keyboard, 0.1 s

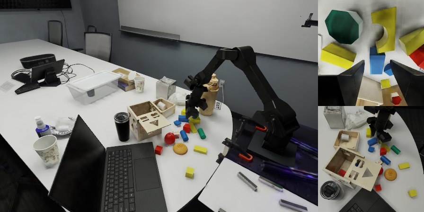R 177 573 816, -26 97 2, -11 0 -99, 48. Camera 618, 1 53 85, 100 -2 0

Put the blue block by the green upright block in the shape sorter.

> a1 f3 w1 x1
